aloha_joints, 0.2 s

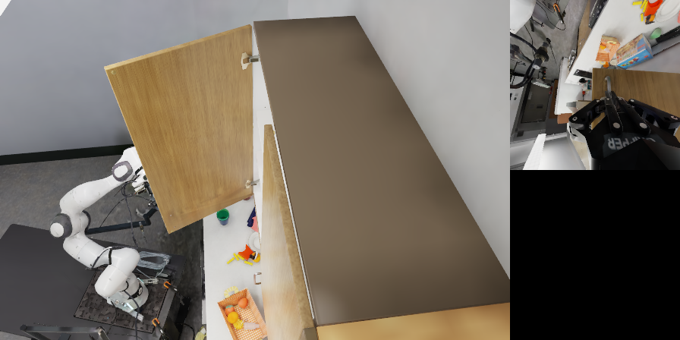R joints -16 -74 45 -120 -3 90 57, 231 221 589, 61 -56 -55, 67 74 -1, 9. Camera 791 -570 1994, -12 62 -78, 98 19 0
[-0.273, -1.284, 0.779, -2.091, -0.046, 1.577, 0.995, 0.10]

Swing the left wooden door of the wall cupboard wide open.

[-0.284, -1.279, 0.808, -2.020, -0.013, 1.512, 1.022, 0.01]
